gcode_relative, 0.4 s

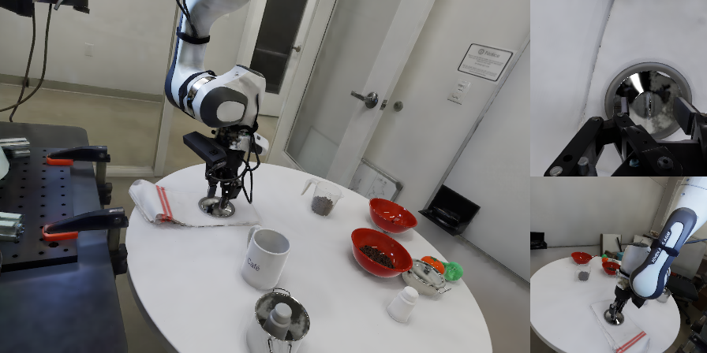R 483 112 35, -1 0 -100, -20 98 0, 52. Camera 123 -516 476, 56 72 -42, 83 -48 28

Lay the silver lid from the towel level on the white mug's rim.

G91 G1 X-2.5 Y-0.2 Z2.9 A0.0 B0.0 C0.0 S51.2
